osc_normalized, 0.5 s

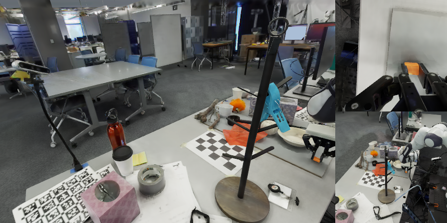R 471 -319 23, 0 0 -100, 100 7 0, 21. Camera 445 470 541, 71 -56 -44, -64 -76 -7

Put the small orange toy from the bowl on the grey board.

[0.001, 0.002, 0.000, 0.000, 0.000, 0.000, 1.00]
